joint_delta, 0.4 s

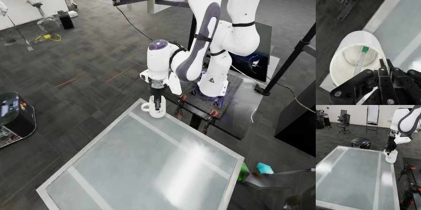R joints -14 2 -9 -158 7 161 23, 370 -150 91, 4 3 -100, 78 62 5, 7. Camera 756 150 686, -51 -40 -76, -61 79 0

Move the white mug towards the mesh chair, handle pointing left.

R496437496498462440530494
